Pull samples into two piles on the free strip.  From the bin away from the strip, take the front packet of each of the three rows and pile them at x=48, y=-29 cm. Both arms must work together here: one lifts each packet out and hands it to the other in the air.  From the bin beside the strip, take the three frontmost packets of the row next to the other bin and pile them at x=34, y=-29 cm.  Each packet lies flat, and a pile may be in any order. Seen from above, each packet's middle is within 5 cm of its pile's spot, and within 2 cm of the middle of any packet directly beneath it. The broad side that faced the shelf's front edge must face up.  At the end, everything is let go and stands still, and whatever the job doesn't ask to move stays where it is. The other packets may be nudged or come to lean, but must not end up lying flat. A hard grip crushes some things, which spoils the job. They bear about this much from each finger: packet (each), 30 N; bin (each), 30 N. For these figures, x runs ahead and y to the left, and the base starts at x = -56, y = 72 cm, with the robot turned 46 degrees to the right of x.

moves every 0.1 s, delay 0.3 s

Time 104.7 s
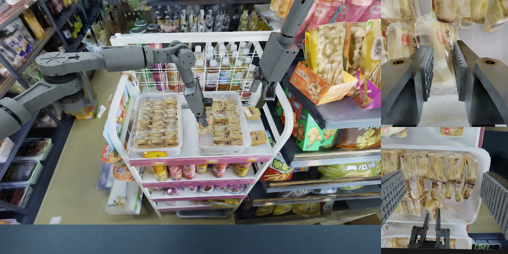C552 R549608363490600500503500400067e622519331 L510643369530595498494500400017e421557336 E500552

R492498501500500504500 L499477498493482492500
R492498501500500505500 L498484498491476490500
R489496501499500506500 L496488497490475490500
R486494501499500506500 L496489497490475490500
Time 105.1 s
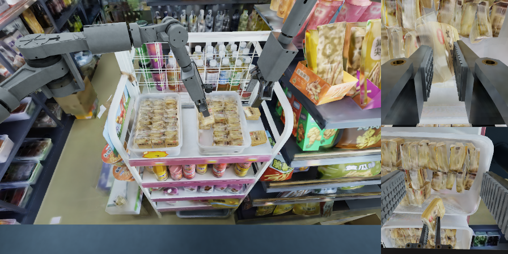C552 R546608363485599500503500400067e623520331 L510629368534594498505497400017e416550338 E500552

R481490501500500507500 L496489497490475490500e467516499
R477486500500500509500 L496489497490476490500e469519497
R475485501499501509500 L497490496489476489500
R475486501499501509500 L496489496490475490500
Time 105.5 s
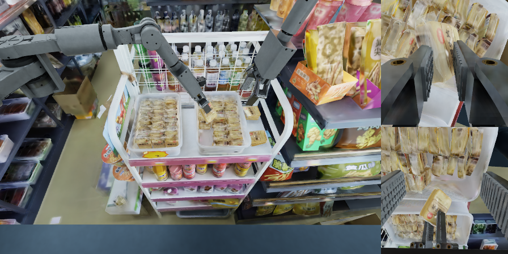C552 R540605364475597499503500400067e625522331 L509622367550586502545476414017e399552340 E500552

R475485501500500510500 L496489496490475490500
R475485500500500509500 L497490496490476490500
R477490500500500507500 L496490496490475490500
R479495500500500507500 L497489496490475490500
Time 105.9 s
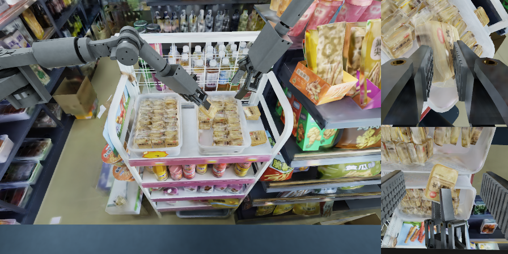C552 R531599365463593499502500400067e625523331 L508617366560580509566457439017e388558339 E500552

R484504500499500504500 L497491495490477490500e496529490
R488511499 L497491496491478491500e501532489
R491510499 L499494495493484493500
R495508499 L501496496496491495500
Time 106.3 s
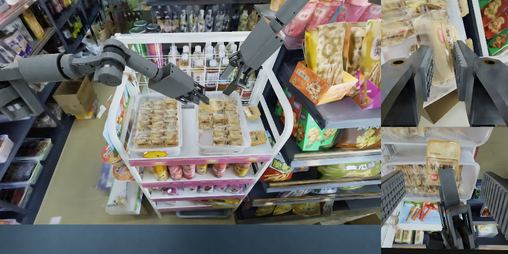C552 R520595365451587499502500400067e624526332 L506611365566571525575437481017e381566336 E500552

R498504500 L500499498498496498500
hold
hold
hold
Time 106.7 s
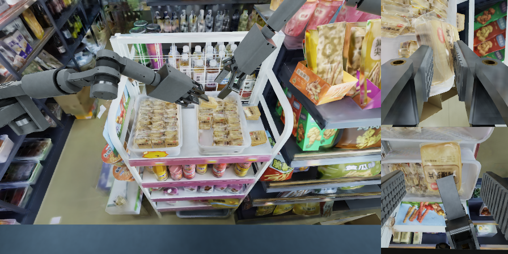C552 R516599365451587499502500400067e622528333 L506608364566568533571430502017e382575333 E500552

R496505501
R492511501
R488519501
R484525502
R486523500
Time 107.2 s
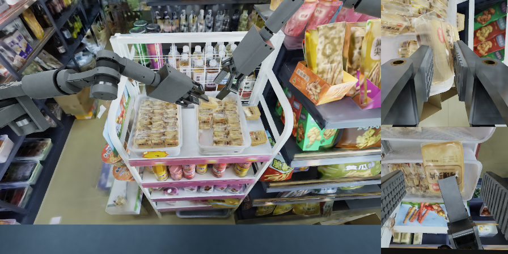C552 R516599365450587499502500400067e621529333 L506608364566568533571430502017e382575333 E500552

R488520499
R492514499
R495509498
R498504499500500501481
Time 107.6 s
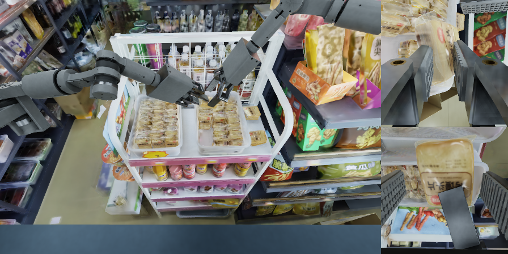C552 R510608366450587499502500400067e616534336 L506608364566568533571430502017e382575333 E500552

R500501500500500501481
R500500500500500500487
hold
hold
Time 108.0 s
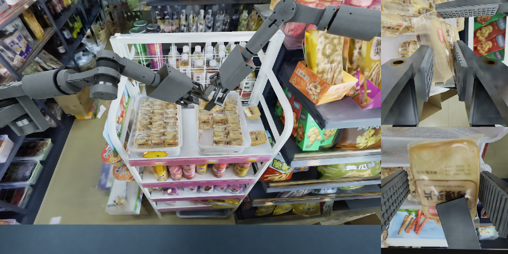C552 R507613366450587499502500400056e614537336 L506609364566568533571430503017e382575333 E500552

hold
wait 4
L500500500500500500534
L500500500500500500533
L500500500500500500524
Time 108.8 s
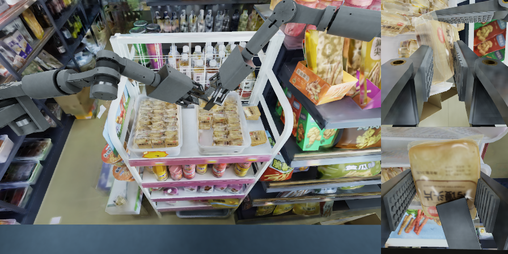C552 R507613366450587499502500400050e614537336 L506609364566568533571430503017e382575333 E500552

L500500500500500500506
hold
hold
hold
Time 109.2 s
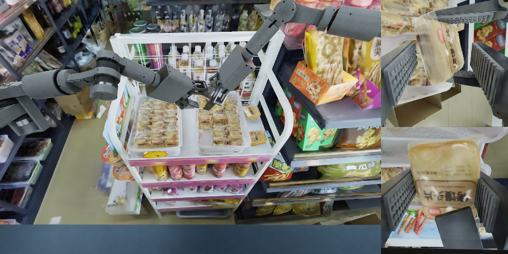C552 R507613366450587499502500400050e614537336 L506609364566568533571430503049e382575333 E500552

R502502500 L498498498
R504503500 L496496497
R515509499500500496500 L490488494
R525514499500500492500 L483482492
R539516497501500485500 L478477490
R550517495501500478500 L476475488
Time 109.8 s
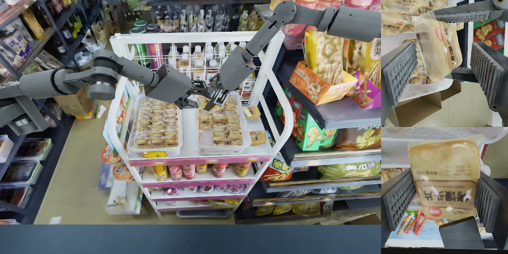C552 R509614365451587498503500400050e615537336 L504607363566568533571430502049e380574333 E500552

R554515494501500475500 L482480491e490499498
R556514495502500474500 L488486494e496503498
R556514494501500473500 L495492497
R556514493501500473500 L499498500
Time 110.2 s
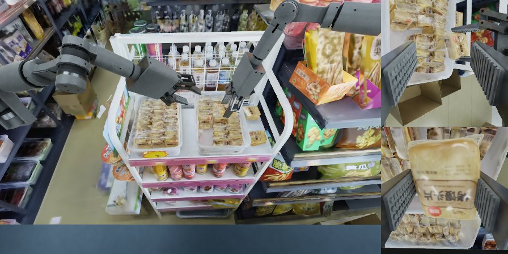C552 R525622364471596499502499400050e615532336 L496599358566568533571430503049e374570334 E500552

R551518495501499475500
R547521496501499477500
R532531500501500485500
R519540503500500492500 Le504507498
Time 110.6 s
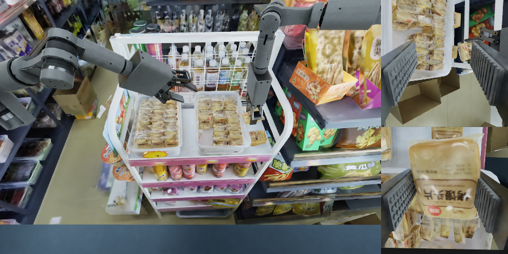C552 R551628361513599500501500400050e606526337 L493595357566567533571429503049e373571333 E500552

R510542501499500496500 Le505509498
R503542501
R501532500
R501522498
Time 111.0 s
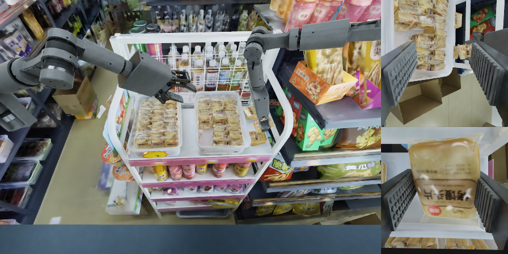C552 R566642362537593501501501400050e598534339 L493595357566568533571430503049e373572333 E500552

R501513498
R501508499
R500504500
Le503506499
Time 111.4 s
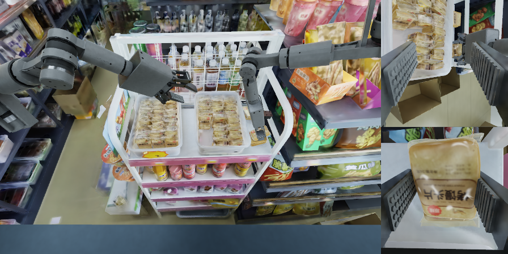C552 R567655361537593500501500400050e595543339 L493595356566567533571429503049e373573333 E500552

Le503505499
hold
hold
hold
